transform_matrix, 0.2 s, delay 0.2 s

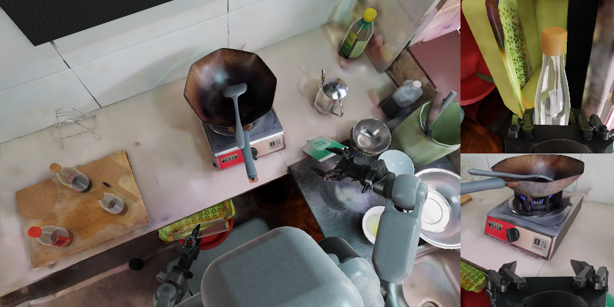R 293 -445 206, 73 33 -59, 40 -92 -2, 89. L 296 32 -73, 64 -67 -38, 44 -9 90, 54. Camera 93 -4 1312, 30 -15 -94, -45 -90 0
right matrix: 0.547 0.402 0.735 0.293 0.224 -0.915 0.334 -0.445 0.807 -0.018 -0.590 0.206; gripper: 0.089
left matrix: 0.635 0.435 0.638 0.296 0.737 -0.095 -0.669 0.032 -0.230 0.895 -0.381 -0.073; gripper: 0.054

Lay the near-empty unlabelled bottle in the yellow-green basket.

left matrix: 0.625 0.331 0.706 0.331 0.761 -0.061 -0.645 0.033 -0.171 0.942 -0.290 -0.089; gripper: 0.014
